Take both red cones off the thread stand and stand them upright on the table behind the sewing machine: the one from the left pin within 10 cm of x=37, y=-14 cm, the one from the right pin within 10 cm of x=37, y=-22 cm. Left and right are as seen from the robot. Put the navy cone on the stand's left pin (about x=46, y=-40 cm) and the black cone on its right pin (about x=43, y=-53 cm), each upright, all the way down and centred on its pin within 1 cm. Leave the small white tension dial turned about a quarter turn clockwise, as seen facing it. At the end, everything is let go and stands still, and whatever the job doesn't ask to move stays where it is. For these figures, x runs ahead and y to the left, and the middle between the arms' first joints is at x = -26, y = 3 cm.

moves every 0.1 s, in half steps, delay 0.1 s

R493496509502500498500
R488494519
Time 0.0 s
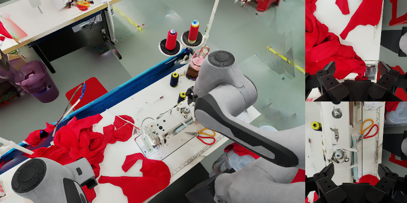C562 R553682337501600501556500417085e619599239 L445686261501600497558497418085e513598167

R469486548507496491500
R452480574510494485500
R431476606515490476500
R414476630517490468500
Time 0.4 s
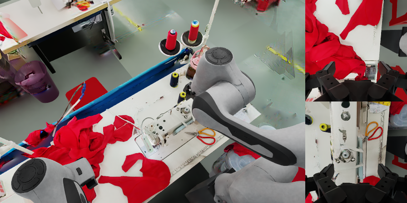C562 R548677344503600508558505419085e615597243 L445686261501600497558497418085e513598167

R405476645518488464500
R400478654520488462500
R399478658520488462500
R401476658520488462500
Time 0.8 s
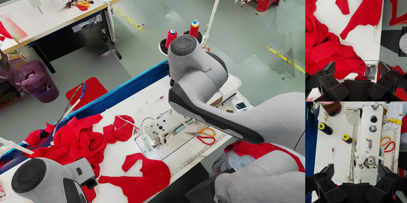C562 R535671363519595523566505425085e602592259 L445686261501600497558497418085e513598167

R408476647518490466500
R414474636517492470500
R426478617512496477500
R438480599510498481500
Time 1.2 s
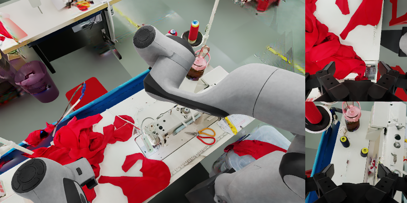C562 R523666382531588535571502430085e589591276 L445686261501600497558497418085e513598167

R456486573506500485500
R470492554505500489500
R481496532501502492500
R490500517501502494500
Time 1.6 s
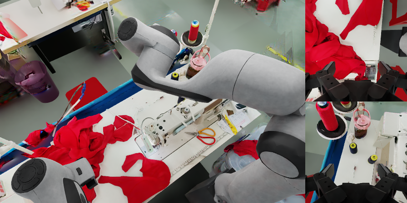C562 R517664391535586538572501431085e583593285 L445686261501600497558497418085e513598167

R495502509
R497502506
R499504506
R499504506
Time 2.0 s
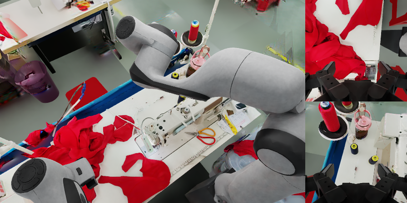C562 R517664391536585538572501431085e582594287 L445686261501600497558497418085e513598167

R497506506
R497506506
R496504504
hold
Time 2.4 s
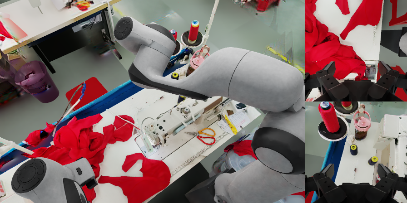C562 R517665392537585538572500430085e581594288 L445686261501600497558497418085e513598167

hold
hold
hold
hold
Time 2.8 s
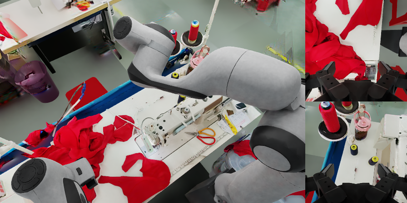C562 R516665392537585538572500430085e581594288 L445686261501600497558497418085e513598167

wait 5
R505500511502498498485
R509500527506496495485
R512504555511494491486
R515508579517490486500
